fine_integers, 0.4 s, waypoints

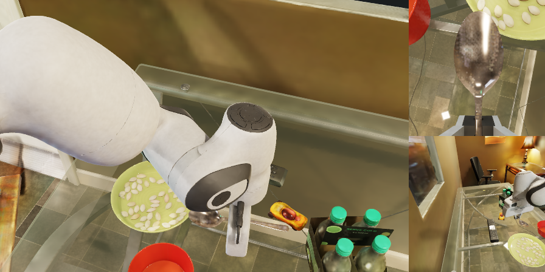R 574 28 62, -1 0 -100, 31 95 0, 5. Camera 423 -406 801, 13 66 -74, 98 -19 0
57422,2814,6155,-4894,-30969,-26,547

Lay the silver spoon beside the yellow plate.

49992,17519,9464,-4973,-31006,26,0
